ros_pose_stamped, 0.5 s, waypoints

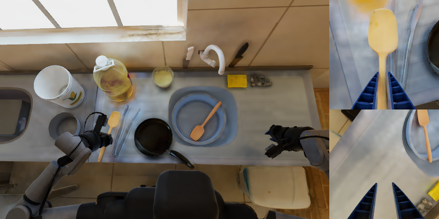R 308 -437 110, 18 17 -97, 70 67 24, 30. L 308 343 79, 37 -9 -93, -24 -97 0, 18. Camera 150 -15 1054, 29 7 -95, 2 -100 -7
right_pose: {position: {x: 0.3076, y: -0.4369, z: 0.1100}, orientation: {x: 0.392, y: 0.912, z: 0.113, w: 0.048}}
right_gripper: {position: 0.0298}
left_pose: {position: {x: 0.3078, y: 0.3429, z: 0.0789}, orientation: {x: 0.974, y: -0.120, z: 0.191, w: 0.024}}
left_gripper: {position: 0.0185}

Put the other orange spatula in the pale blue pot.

right_pose: {position: {x: 0.3076, y: -0.4371, z: 0.1099}, orientation: {x: 0.392, y: 0.912, z: 0.113, w: 0.048}}
right_gripper: {position: 0.0300}
left_pose: {position: {x: 0.4039, y: 0.1904, z: 0.0921}, orientation: {x: 0.927, y: -0.027, z: 0.259, w: 0.271}}
left_gripper: {position: 0.0000}
